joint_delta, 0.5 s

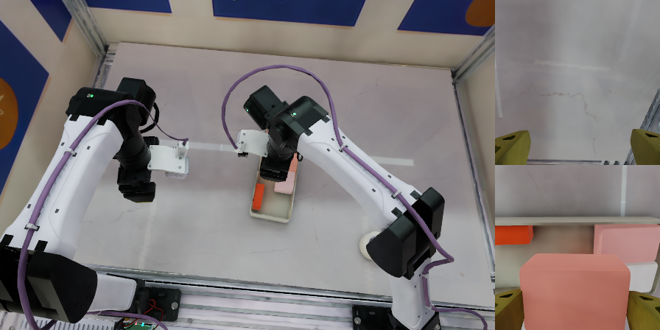R joints 43 128 121 -75 4 -41, 348 7 115, 16 5 -99, 98 -10 15, 65. L joints -4 91 84 -87 0 78, 254 285 169, -7 1 -100, -99 -15 7, 71. Camera 40 59 802, 38 2 -92, 8 -100 1

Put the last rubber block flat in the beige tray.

R521518489518508524489 L546495467538514522501
